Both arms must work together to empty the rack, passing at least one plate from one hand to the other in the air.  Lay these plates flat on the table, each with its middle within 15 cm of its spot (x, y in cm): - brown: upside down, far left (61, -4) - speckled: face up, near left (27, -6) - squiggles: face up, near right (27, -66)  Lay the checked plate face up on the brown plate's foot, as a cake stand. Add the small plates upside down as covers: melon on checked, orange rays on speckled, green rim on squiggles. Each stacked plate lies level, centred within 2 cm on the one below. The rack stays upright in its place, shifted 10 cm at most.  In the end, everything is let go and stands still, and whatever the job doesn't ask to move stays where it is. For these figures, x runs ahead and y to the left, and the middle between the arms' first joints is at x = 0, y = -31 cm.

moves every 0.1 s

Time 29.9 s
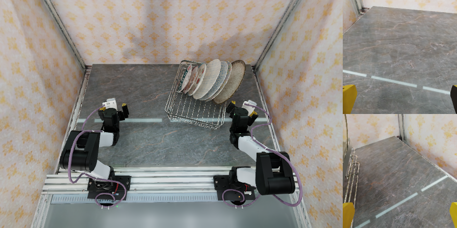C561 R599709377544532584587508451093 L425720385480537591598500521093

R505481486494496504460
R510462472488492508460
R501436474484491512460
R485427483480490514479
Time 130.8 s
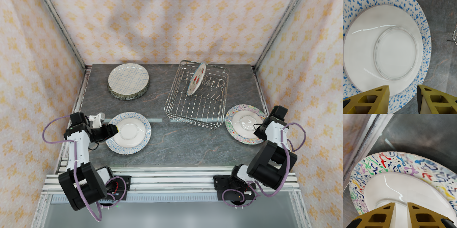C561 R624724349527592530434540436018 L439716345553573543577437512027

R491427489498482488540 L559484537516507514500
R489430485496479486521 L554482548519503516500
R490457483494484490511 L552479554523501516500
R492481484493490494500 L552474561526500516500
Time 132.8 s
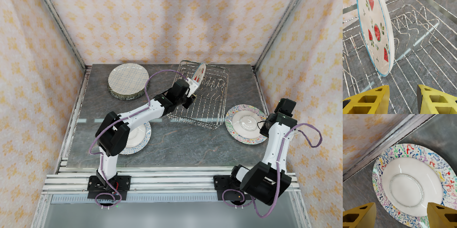C561 R622703345534588534454546424048 L530697390555555563571509430027

L499486517509495499500
L499492512506496500500
L499498508503497500500
L499501504
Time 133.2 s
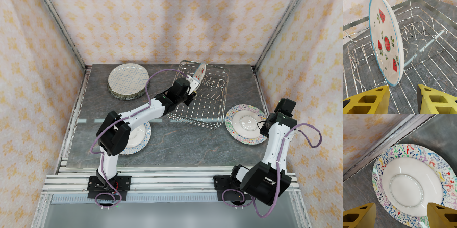C561 R622703345534588534454546424048 L530694393553551568574513434027

L499501502
hold
hold
hold
L506506507
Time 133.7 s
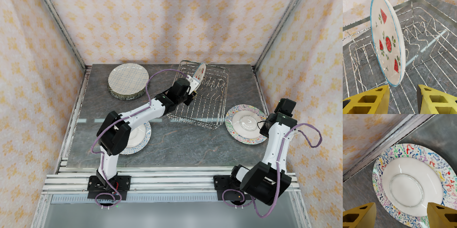C561 R622703345534588534454546424048 L530694394552550569574513434026

L512512515
L517518522499499500500
L518521523
L515519522
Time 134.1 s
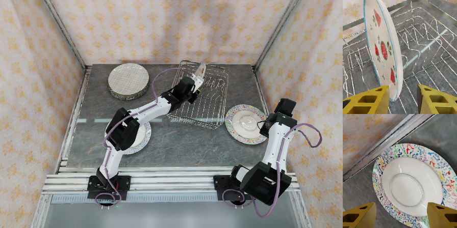C561 R622703345534588534454546424048 L537700400552551569574513434026

L513515521
L508512519
L505511518499499499500
L501510513498499499494
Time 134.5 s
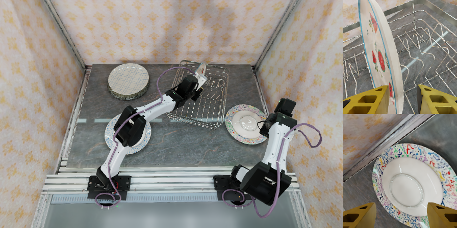C561 R621703345534588534454546424048 L541703406552549570575513435025

L498508510498500498494
L497505506497500498491
L497503504497501497494
L499502501498501497482
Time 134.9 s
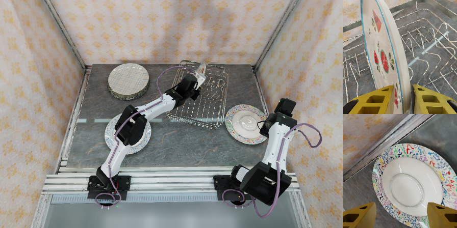C561 R621703345534588534454546424048 L541704407552550569575512435012

L500503500498501497484
L498501502499500499492
L497500502500501500492
L498496502501501501493
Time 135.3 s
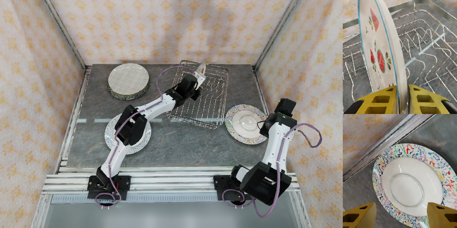C561 R621703345534588534454546424048 L541704407553550569576509435008

L498491502
L498484501
L499477501
L501466500
L502456499
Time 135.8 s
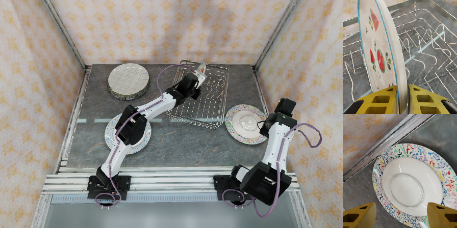C561 R621703345534588534454546424048 L541703407552553567576507436008

L504444497503501500493
L505434496505501499493
L505424494507501498493
L507416491510502497493
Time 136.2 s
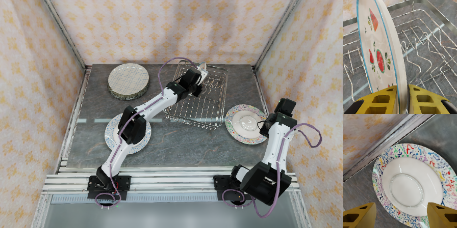C561 R621703345534588534454546424048 L542697406550559564576505436008

L507410489512502496493
L506408488512502496493
L499413482512501496493
L491428477509499497493
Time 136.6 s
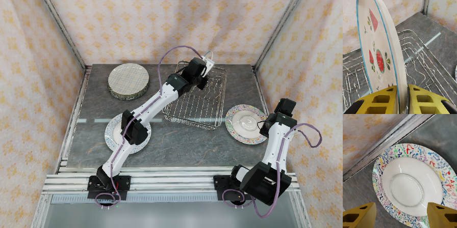C561 R621703345534588534454546424048 L545677403554552566575507434008

L487458480505499500493
L487464484504499500493
L490456489507499497493
L491449492509499494493
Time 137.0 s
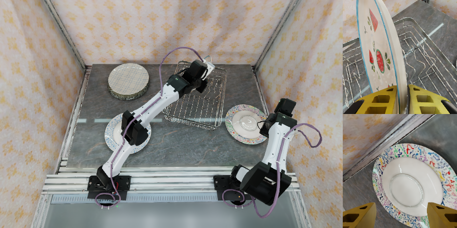C561 R621703345534588534454546424048 L544681400549559564575509434008

L493446493510499493493
L494445493510500492493
L494447494509500492493
L496453495508500493493
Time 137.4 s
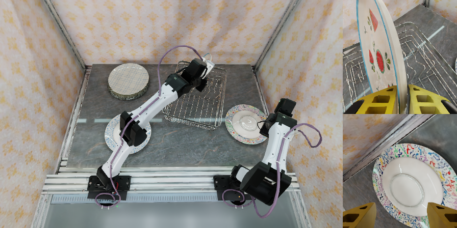C561 R622703345534588534454547424048 L542675399550556566575509435008

L497464497507500494493
L500478499505500496493
L503489501503501497493
L503499502
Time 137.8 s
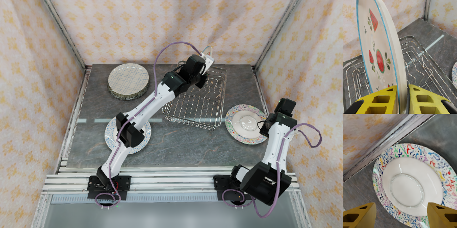C561 R622703345534588534454547424048 L542666398552550569576510435008

L503504502
L502505502
L502505501
L502505501
L502505501
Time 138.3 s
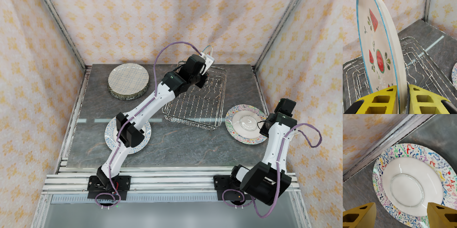C561 R622703345534588534454547424048 L542666398553549569576510435008

L502506501
L501506501
L501505501
L501505501
L479495511493497492493
L456484520488493484493
L434479528483489477493
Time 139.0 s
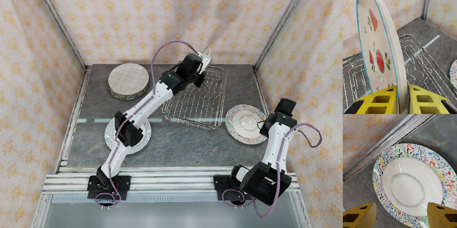C561 R622703345534588534454547424048 L537669401554552566577502436008

L416466531482485471493
L414459528483484466493
L422458521485486463493
L432468516485489462493
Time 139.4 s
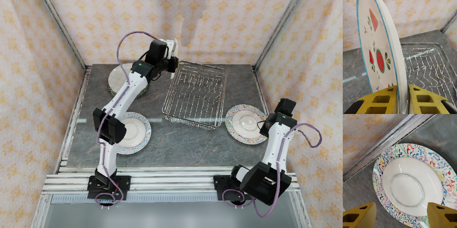C561 R622703345534588534454547424048 L505664415551550570586471457008

L437480516485491462493
L439492516484493463493
L438498517483493463493
L437500517484493463493
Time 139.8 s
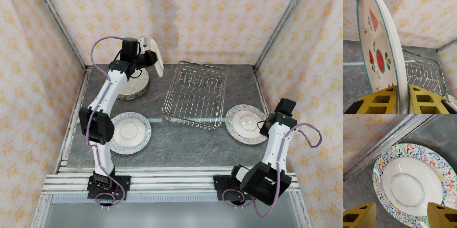C561 R622703345534588534454547424048 L481668424555545570577440478008

L437499516486493463493
L441501515487493463493
L444504515487494463493
L446512517487495464493
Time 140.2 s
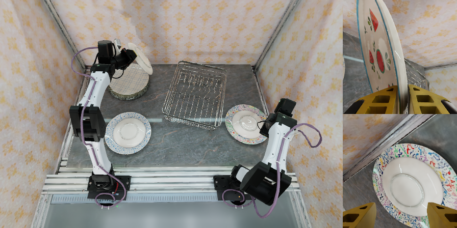C561 R622703345534588534454547424048 L456671432556536575556418497008

L447525519485495465493
L448544523482496465493
L448560523479496465493
L469551514482499473493
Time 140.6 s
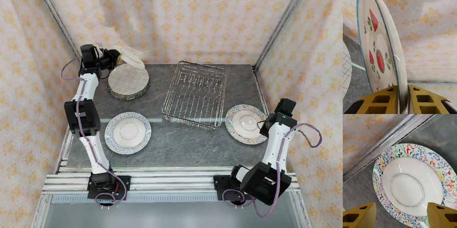C561 R622703345534588534454547424048 L435680440556527578531406511008

L489533504487502481493
L507512497492505488493
L515500495497507491493
L515502495497507493493
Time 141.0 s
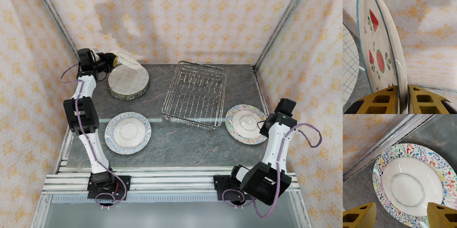C561 R622703345534588534454547424048 L431685441556526578522404516008

L513505495496507493493
L511507495495506494493
L508508496495504496493
L503509499496502498493
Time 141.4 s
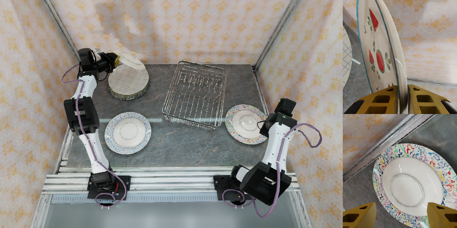C561 R622703345534588534454547424048 L434684440562524575519403516008

L500509500497500499493
L498509501
L498506501
L498504500
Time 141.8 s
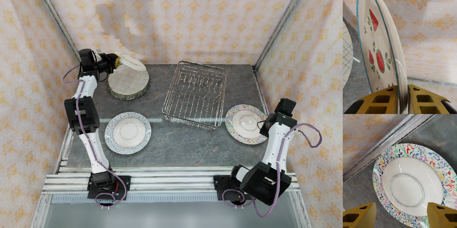C561 R622703345534588534454547424048 L434685440562525574518403518008

L498503500
L498503500
L498503500
L498502500
L498502500
L499502500
L498502500
L498502500
L499502500
L499502500
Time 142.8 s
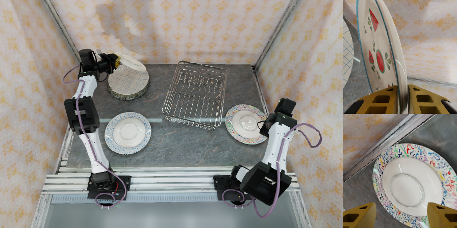C561 R622703345534588534454547424048 L434686440562525574518403518008

hold
hold
hold
hold
hold
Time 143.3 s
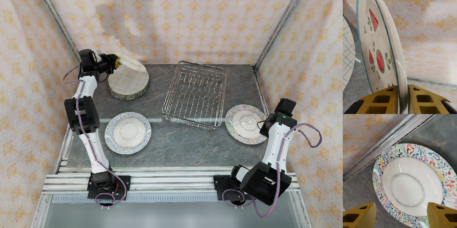C561 R622703345534588534454547424048 L434686440562526574518403519008

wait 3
L498511500
L497525501
L497529501
L499525504503501501493
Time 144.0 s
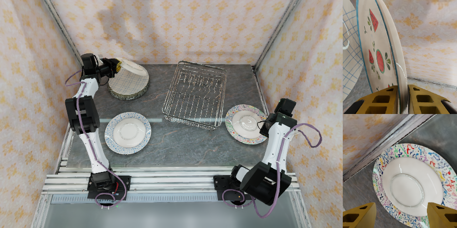C561 R622703345534588534454547424048 L434694439562529573517404524008

L491524497501501506493
L483525490497501511493
L478539483491501514514
L473551479485499517500
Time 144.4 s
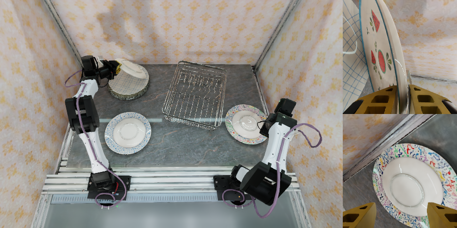C561 R622703345534588534454547424048 L432698438561532572525405520015

L473561478479497518506
L480561478478498518500
L488556482478500518505
L492553486478500517508
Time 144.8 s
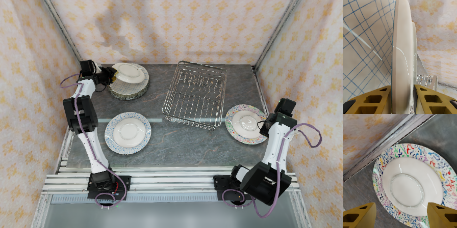C561 R622703345534588534454547424048 L425710434552552568539415535021

L494550490478500517517
L498548490477501517513
L503537490481502513517
L505527488486502508510
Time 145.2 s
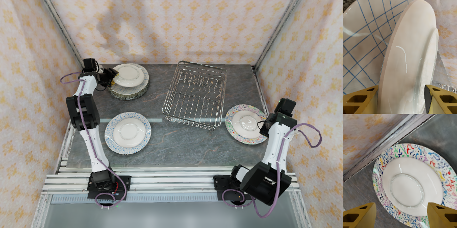C561 R622703345534588534454547424048 L423719434542567561549426546043

L506520487489502504505
L504516489491502502500
L504514490492502501500
L505513491493502501500
